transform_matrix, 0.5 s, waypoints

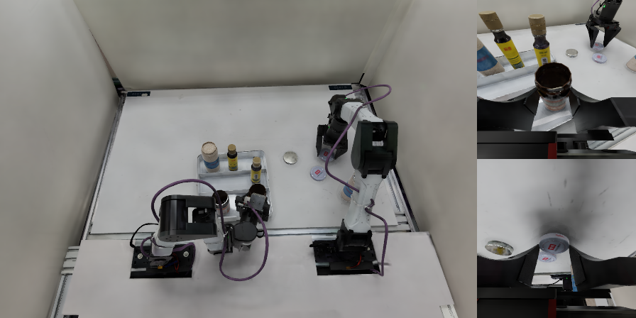R 372 -316 23, 1 1 -100, -23 -97 -1, 62. L 177 -20 71, 94 -32 -6, -32 -95 2, 61. Camera -189 35 950, 51 1 -86, -2 -100 -2
right matrix: 0.973 -0.232 0.009 0.372 -0.232 -0.973 0.011 -0.316 0.006 -0.012 -1.000 0.023; gripper: 0.062
left matrix: 0.059 -0.323 0.944 0.177 -0.004 -0.946 -0.324 -0.020 0.998 0.015 -0.057 0.071; gripper: 0.061

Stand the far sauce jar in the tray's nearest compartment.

right matrix: 0.967 -0.253 0.001 0.369 -0.253 -0.967 0.003 -0.320 0.000 -0.003 -1.000 0.016; gripper: 0.020
left matrix: 0.058 -0.305 0.951 0.176 -0.026 -0.952 -0.304 -0.016 0.998 -0.007 -0.063 0.064; gripper: 0.021
